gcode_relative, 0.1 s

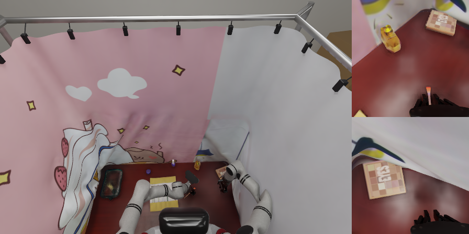R 341 -290 70, 0 0 -100, -98 -18 0, 15. L 357 -93 28, 28 -33 -90, -76 -65 0, 17. Camera -56 33 1316, 64 -2 -77, -3 -100 0

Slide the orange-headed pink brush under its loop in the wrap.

T1 G91 G1 X0.0 Y0.0 Z0.0 A0.0 B0.0 C0.0 S14.9
T2 G91 G1 X0.9 Y-2.3 Z-3.7 A0.0 B0.0 C0.0 S18.5
